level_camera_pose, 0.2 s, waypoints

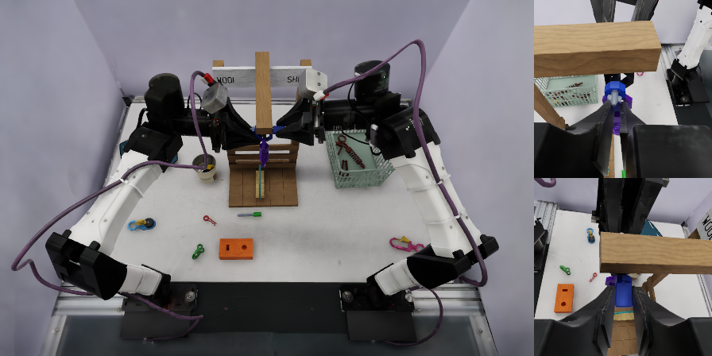R 36 506 421, -97 23 11, 6 -23 97, 16. L -19 546 428, 100 3 -4, -4 0 -100, 6. Camera 956, 1 86 51, 100 -1 0
R509626355403523511506477597016 L495637357600503496496500400006

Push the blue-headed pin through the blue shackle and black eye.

R509626355403523504504498600000 L495637356600503494494499400000
